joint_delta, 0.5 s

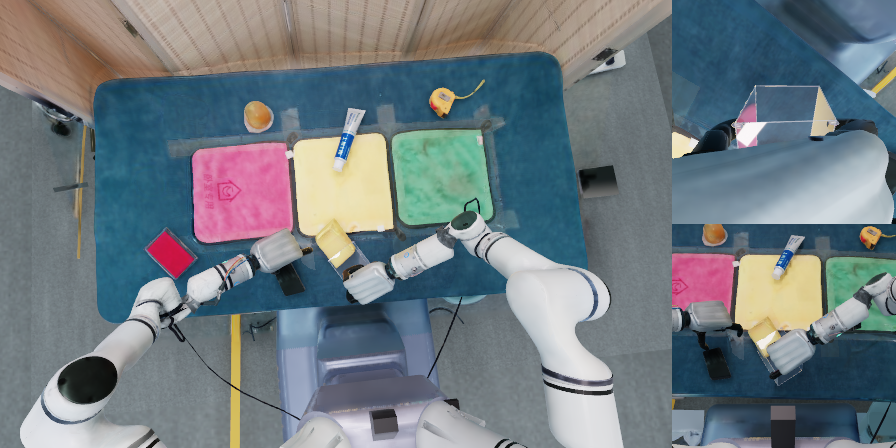R joints 84 -91 -19 -57 -136 69 3, 275 -15 65, 0 0 -100, -56 83 0, 81, tips -13 79 141, -19 146 151, -26 80 94, -40 82 78, -56 83 70. L joints -53 -73 5 -71 126 49 -30, 338 165 67, -38 -18 -91, 42 -91 0, 83, tips 16 79 139, 30 150 147, 28 78 83, 42 83 73, 66 78 80. Camera 330 49 884, 11 -1 -99, -10 -99 0

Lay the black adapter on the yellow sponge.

R500500500500500500500479t500500500i500500500 L529506525525534560502493t500501500i500497500
